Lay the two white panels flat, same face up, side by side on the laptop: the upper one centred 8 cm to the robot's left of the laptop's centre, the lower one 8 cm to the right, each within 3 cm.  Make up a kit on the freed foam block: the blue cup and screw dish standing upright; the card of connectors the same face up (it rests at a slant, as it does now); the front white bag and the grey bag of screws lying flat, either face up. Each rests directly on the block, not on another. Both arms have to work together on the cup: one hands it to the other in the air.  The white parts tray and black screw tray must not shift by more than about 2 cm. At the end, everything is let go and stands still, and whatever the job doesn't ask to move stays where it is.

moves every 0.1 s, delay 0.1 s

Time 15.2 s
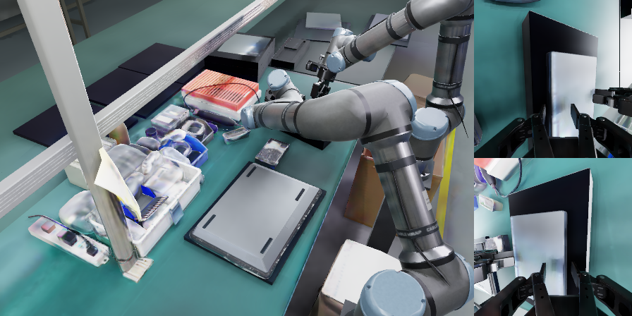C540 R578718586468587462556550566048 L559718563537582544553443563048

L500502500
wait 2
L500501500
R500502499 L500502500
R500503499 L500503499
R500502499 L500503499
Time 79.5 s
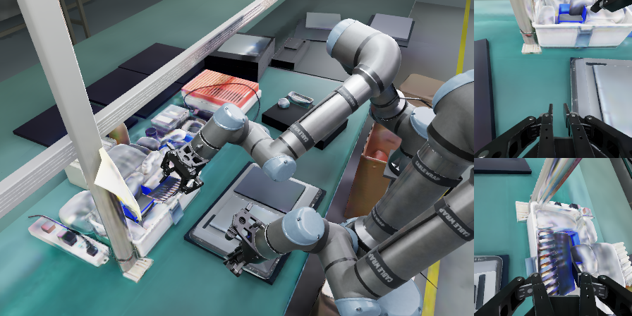C540 R444696447438578494433451556050 L490712392448581527545500589022

R539499631488532494490
R533500600491525495490
R553501631488534494490
R544501602490527495490
R569504633487537494490
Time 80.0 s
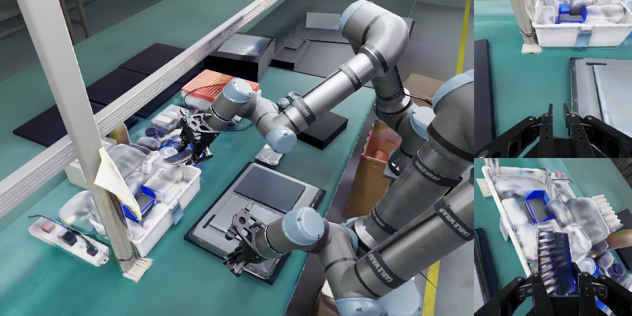C540 R453696481443582503450462578050 L490712392448581527545500589022

R556503603490529496490
R585507631486539495490
R568506601489531496490
R599510624486541495490
R579509594489532496490
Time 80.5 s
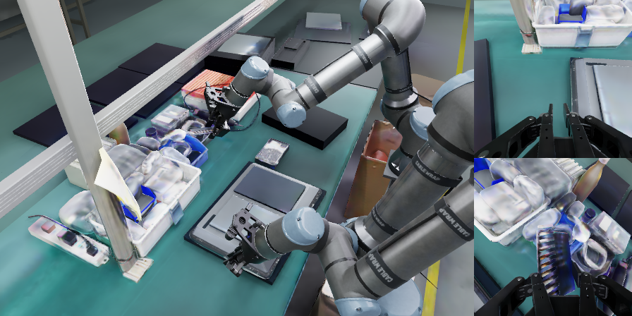C540 R472697517450586511479475595050 L490712392448581527545500589022

R609513610487541496490
R586511582490531497490
R613516593488540497490
R588513569491530498490
R611517575489537498490
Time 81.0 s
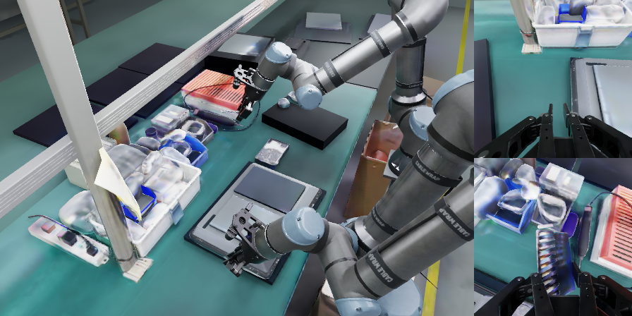C540 R500700547459589518515487598050 L490712392448581527545500589022

R585514555492528499490
R602517557491533498490
R608519553491535499490
R607520548491534499490
R590518537493529499490
